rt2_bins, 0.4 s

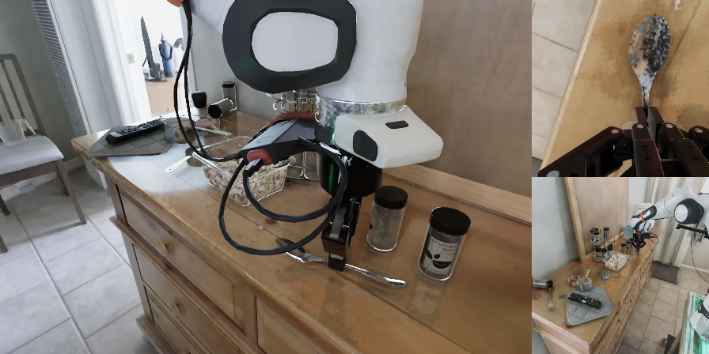R 566 -403 31, -4 0 -100, 90 43 -3, 8. Camera 283 -586 332, 58 66 -48, 75 -66 -2

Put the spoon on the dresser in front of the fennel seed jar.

0 128 128 121 128 128 129 255
